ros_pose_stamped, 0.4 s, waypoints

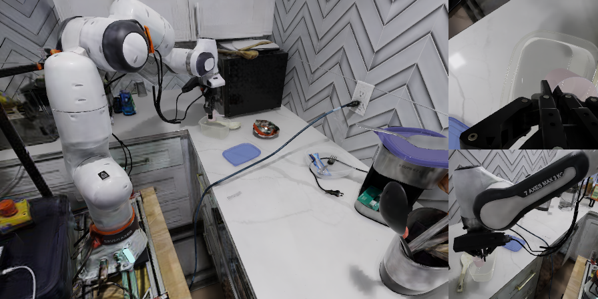R 478 345 99, 0 1 -100, 61 80 1, 6. Camera 114 -558 577, 36 74 -57, 90 -44 -1
pose: {position: {x: 0.4780, y: 0.3453, z: 0.0994}, orientation: {x: -0.320, y: -0.947, z: -0.006, w: 0.003}}
gripper: {position: 0.0056}

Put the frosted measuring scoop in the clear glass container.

pose: {position: {x: 0.4789, y: 0.3471, z: 0.0614}, orientation: {x: -0.320, y: -0.947, z: -0.002, w: 0.003}}
gripper: {position: 0.0003}
